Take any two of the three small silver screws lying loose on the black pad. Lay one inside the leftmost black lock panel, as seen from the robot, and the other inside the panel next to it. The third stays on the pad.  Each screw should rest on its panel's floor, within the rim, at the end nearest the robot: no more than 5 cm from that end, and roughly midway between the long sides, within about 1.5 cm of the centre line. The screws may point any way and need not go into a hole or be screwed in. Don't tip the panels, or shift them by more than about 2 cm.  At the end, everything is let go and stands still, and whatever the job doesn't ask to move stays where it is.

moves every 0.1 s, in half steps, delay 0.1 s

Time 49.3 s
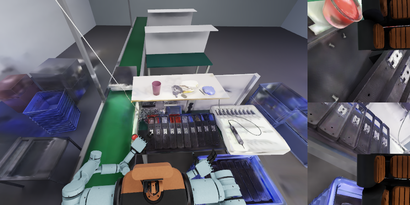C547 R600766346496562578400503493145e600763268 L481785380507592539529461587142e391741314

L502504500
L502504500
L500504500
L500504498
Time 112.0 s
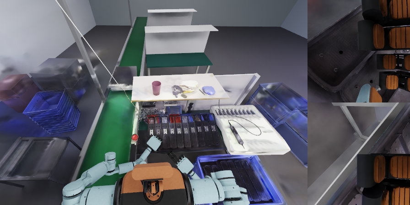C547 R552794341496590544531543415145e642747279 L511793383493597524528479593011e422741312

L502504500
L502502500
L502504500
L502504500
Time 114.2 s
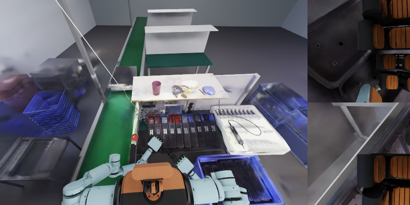C547 R552794341496590544531543415145e642747279 L513798383493597524528479594011e430740308

L500504500
L500506500
L500504500
L500504500
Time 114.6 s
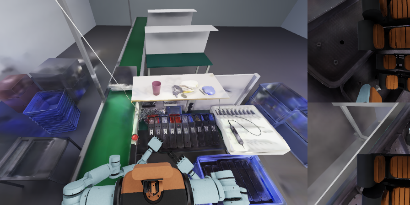C547 R552794341496590544531543415145e642747279 L513798383493597524528479594011e431741307

L500504500
hold
hold
hold
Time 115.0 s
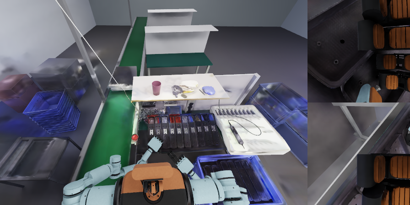C547 R552794341496590544531543415145e642747279 L513799383493597524528478594011e432741306

hold
L500500500498500500509
L500500500498500500510
L500494500
L500488500
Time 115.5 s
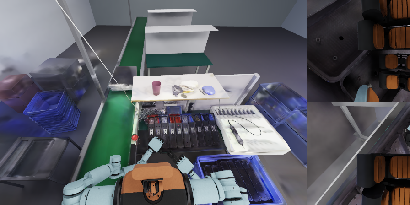C547 R552794341496590544531543415145e642747279 L514798382493597524529479593018e431741307

L500480500
L500474500
L498480501
L503482497
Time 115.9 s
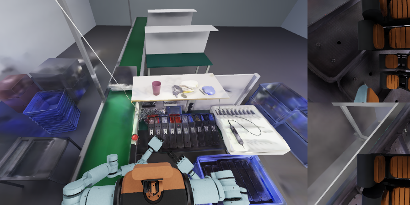C547 R552794341496590544531543415145e642747279 L514794382493597524529479594018e426742308

L507478489e485512494
L509474488e485512494
L507476487
L506484493
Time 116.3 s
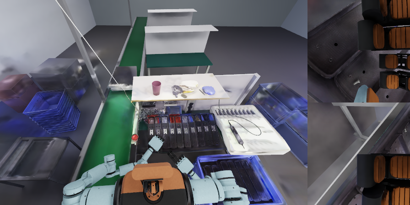C547 R552794341496590544531543415145e642747279 L515789380493597524528479593018e423743308

L502494499
hold
hold
hold
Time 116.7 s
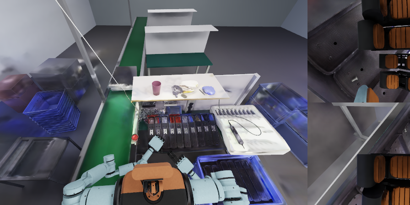C547 R552794341496590544531543415145e642747279 L515788380493597524528479594018e422744309

L500486500500500500540
L500474498500500500540
L500472500500500498540
L500472500500500498540
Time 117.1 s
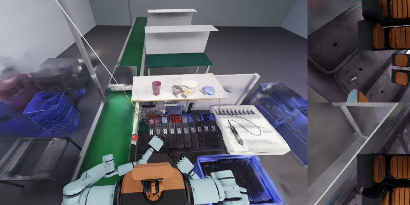C547 R552794341496590544531543415145e642747279 L515785379493597524528479594070e420744309

L500482500500500500540
L489490502494498501540
L479490503491496502535
L474488506490496500518
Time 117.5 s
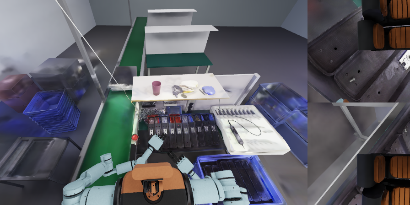C547 R552794341496590544531543415145e642747279 L513782379491598520527483595132e417743311

L474488504490496500506
L475488502489496502500
L479492503491496502500
L480490506494496501500
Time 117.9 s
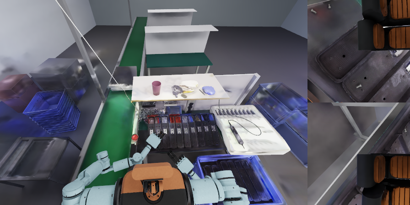C547 R552794341496590544531543415145e642747279 L508780380489599512524490597137e411740315

L476490505492496500500
L474490504489496502500
L474492504489496502500
L474492504489496502500
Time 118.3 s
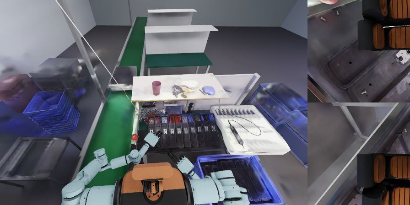C547 R552794341496590544531543415145e642747279 L502779381488599504521498598137e407737318

L481492504493496503500
L481490504494496501500
L477492503491496502500
L472492506491496502500
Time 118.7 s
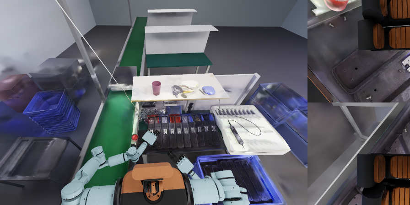C547 R552794341496590544531543415145e642747279 L498778381486599498518504598137e404734321

L474492504489496502500
L474492504489496502500
L483492502494498501500
L481492504494498501500
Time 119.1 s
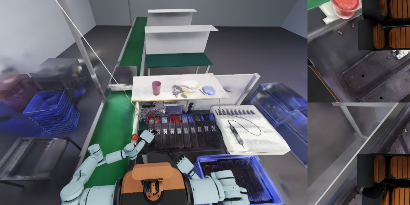C547 R552794341496590544531543415145e642747279 L492777382485598490515512598137e400729324

L476492505491496502500
L474492506491494502500
L474492504489496502500
L472494504489496502500
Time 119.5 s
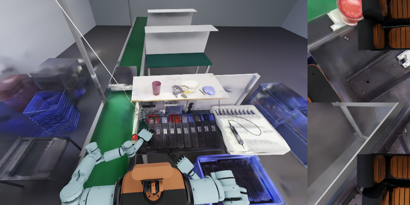C547 R552794341496590544531543415145e642747279 L486776383484597482511520597137e397726326

L481494504494496501500e489506495
L483494502493498503500e489510493
L477494503489496502500
L475494502489496502500
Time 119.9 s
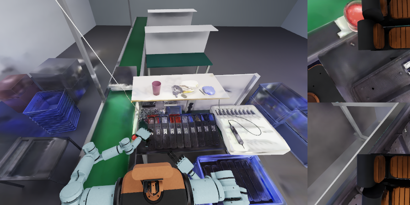C547 R552794341496590544531543415145e642747279 L482775384483595476508526596138e395725326

L474492504491496502500
L474494506491496502500e488502497
L483494504494496501500e493512494
L482498500492496500500
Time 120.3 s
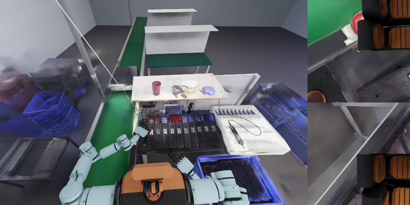C547 R552794341496590544531543415145e642747279 L476773385482593468504533594138e392722327

L475496502489496502500
L474494504489496502500
L474494506489496502500e493506496
L474494506489496502500e493512494
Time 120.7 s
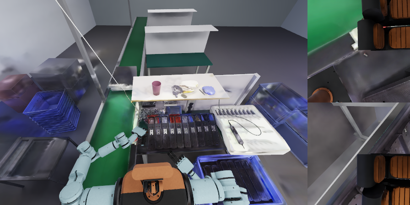C547 R552794341496590544531543415145e642747279 L471772386481590461501540592138e390722327

L483496502494496499500
L483494502494496501500
L477496503491496502500
L476494505491496502500
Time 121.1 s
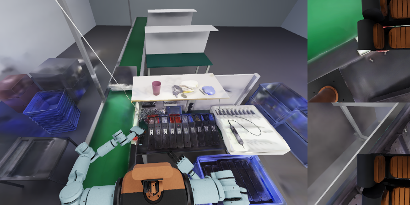C547 R552794341496590544531543415145e642747279 L466773386482587454497547588138e389722327

L479496503491496502500
L481496504492496500500
L483496504494498501500
L487496503496498501500
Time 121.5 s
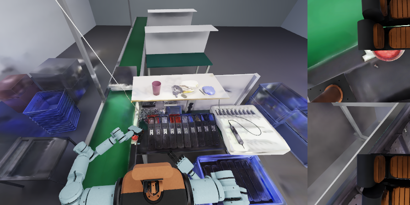C547 R552794341496590544531543415145e642747279 L461773386482583448494552585138e388720328

L487496501496498501500
L487498501496498501500e499504498
L489498504496498501500e500504498
L491498502
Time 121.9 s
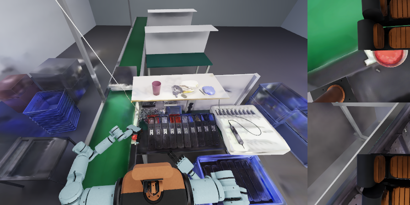C547 R552794341496590544531543415145e642747279 L459772387483581445492555583138e387719328

L491498502496498499500
L491498502
L493498503498500501500
L494498501498500501500
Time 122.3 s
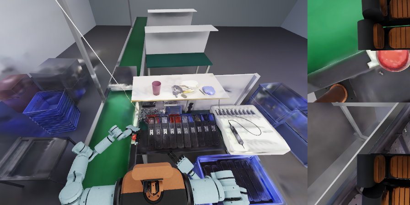C547 R552794341496590544531543415145e642747279 L456773387482579442490558581138e387719328

L494496501
L494498501498498500500
L496498501
L498498501498500500500
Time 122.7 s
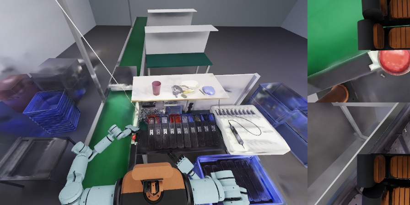C547 R552794341496590544531543415145e642747279 L455773387483578440490559580138e386718328

L498498501
L496498501
L496498501498500500500
L496498501
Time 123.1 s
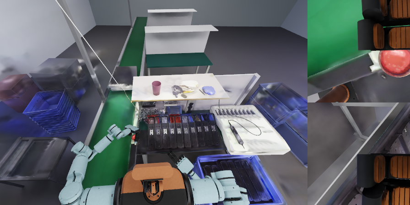C547 R552794341496590544531543415145e642747279 L454773387483577439489560579138e386718328

L498496501500500502500
L498496501
L498498501498500500500
L496498501
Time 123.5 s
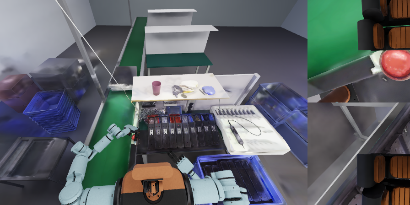C547 R552794341496590544531543415145e642747279 L453773388483576438488561578138e386718328

L496498501
hold
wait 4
L501508504
L501516506
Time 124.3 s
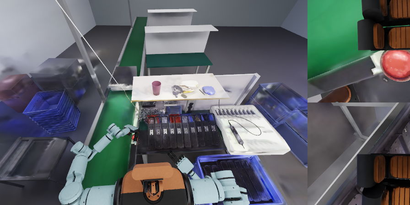C547 R552794341496590544531543415145e642747279 L452773388483576438488561578138e386718328

L501518506
L500516508
L501512506
L500512502
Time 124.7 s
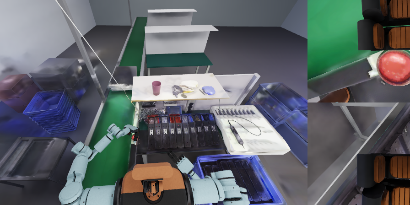C547 R552794341496590544531543415145e642747279 L452776390483576438488561578138e386719328

L500512498
L500512498e500492502
L500512500e497490503
L498510500
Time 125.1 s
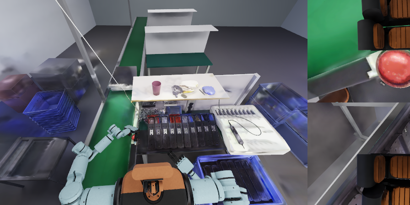C547 R552794341496590544531543415145e642747279 L452779390483576438488561578138e386719328

L500508498
L500508498
L498508500
L498506500
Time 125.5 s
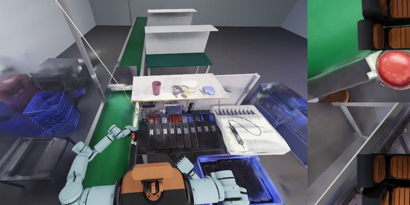C547 R552794341496590544531543415145e642747279 L452780390484577438488561578138e386719328

L500506500
L500504500
L500504500
L500506500
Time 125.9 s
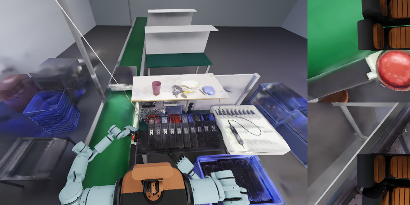C547 R552794341496590544531543415145e642747279 L452781390484577438488561578138e386719327

L500506500
L500504500e501490504
L500504500e501490504
L500504502
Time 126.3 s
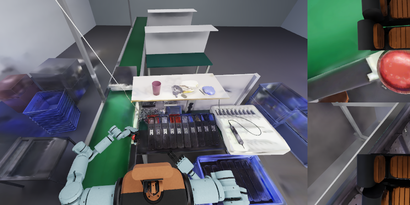C547 R552794341496590544531543415145e642747279 L451783389483576437488561578138e386719327

L500504500
L500504498
L500504500
L500504500
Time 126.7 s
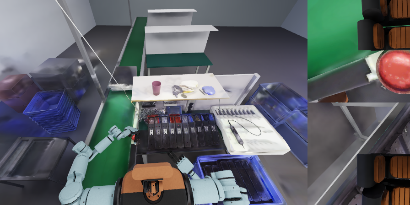C547 R552794341496590544531543415145e642747279 L452783390483576438488561578138e386719328

hold
hold
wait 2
L497500495
L492502492
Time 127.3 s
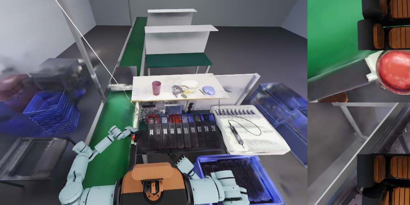C547 R552794341496590544531543415145e642747279 L452783389484577438489561578138e386719327

L493500494
L494500492
L494500492
L493500494
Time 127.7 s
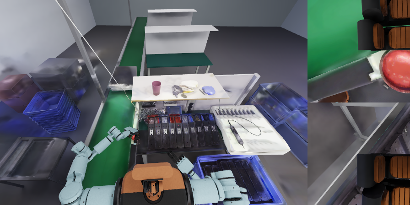C547 R552794341496590544531543415145e642747279 L451783388483577438489561578138e384719327

L495500495
L495500495
L495500495
L497502497
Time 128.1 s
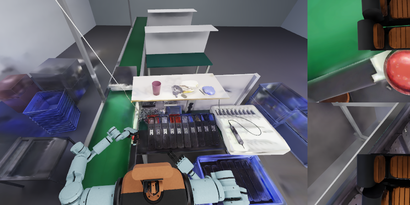C547 R552794341496590544531543415145e642747279 L450783387483577438489561578138e383719326

L497502497
L497500495
L497500497
L497500497
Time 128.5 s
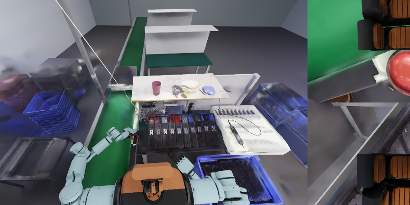C547 R552794341496590544531543415145e642747279 L450783386483577438489561578138e382719326

L497500497
L497500497
L497500495
L497500495
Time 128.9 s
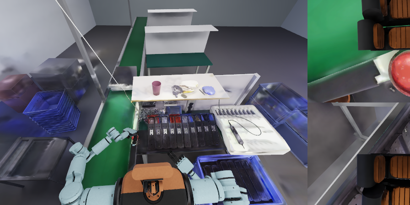C547 R552794341496590544531543415145e642747279 L449783385483577438489561578138e381719326

L497500497
hold
L497500497
L497502497
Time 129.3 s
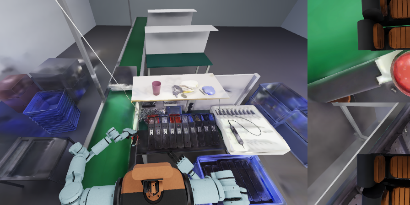C547 R552794341496590544531543415145e642747279 L448783385483577438489561578138e380719326

L497502497
hold
hold
hold
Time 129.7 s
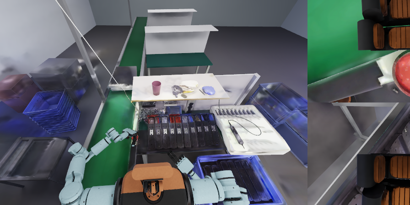C547 R552794341496590544531543415145e642747279 L448783384483577438489561578139e380719325

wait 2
L497500497
L495500495
L495500495
L497500497
L497500497
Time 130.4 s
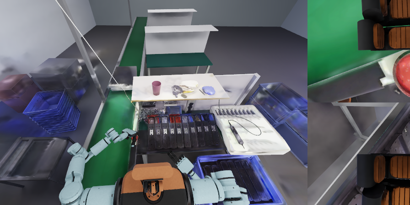C547 R552794341496590544531543415145e642747279 L447783383483577438489561578139e379719325

L497500495
L497500497
L497500497
L497500495
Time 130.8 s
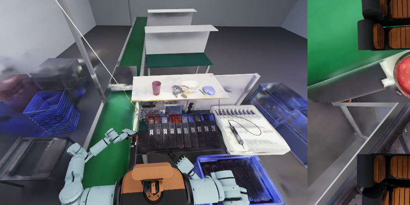C547 R552794341496590544531543415145e642747279 L446783383483577438489561578140e378719324

L497500497
L497500497
hold
L499500498
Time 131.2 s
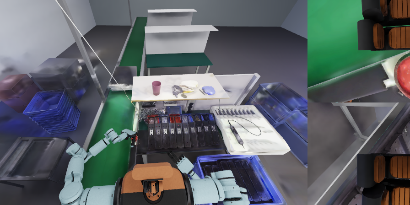C547 R552794341496590544531543415145e642747279 L446783382483577438489561578140e377719324

L497500497
L497500497
L497500497e501510496
Le501510496
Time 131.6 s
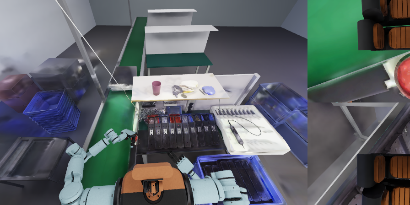C547 R552794341496590544531543415145e642747279 L445783381483576438489561578140e376720324

hold
hold
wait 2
L494500499
L490500498
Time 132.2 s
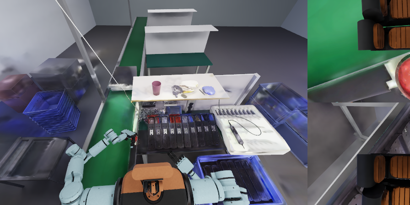C547 R552794341496590544531543415145e642747279 L445783381483576438489561578141e376720323

L488502497
L491500496
L496500499
hold
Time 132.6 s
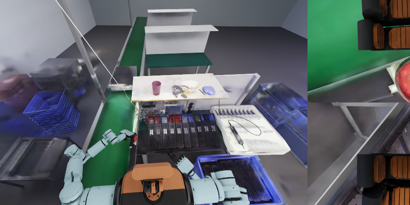C547 R552794341496590544531543415145e642747279 L443783381483577438488561578141e375720323

L506500510
L510500521
L507500514
L507494512
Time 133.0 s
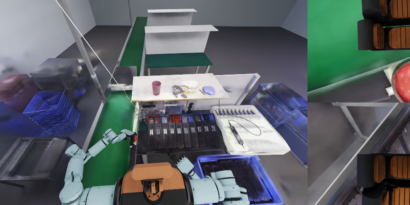C547 R552794341496590544531543415145e642747279 L443784383483576437488561578141e376720323

L510490519
L510490519
L507484514
L506476510
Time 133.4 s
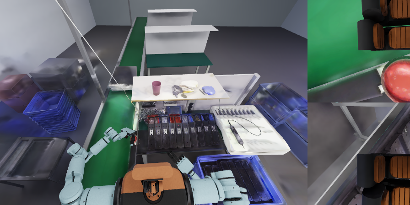C547 R552794341496590544531543415145e642747279 L445782386483576437488561578140e379719325

L504474509
L504480509
L503480505
L501474502
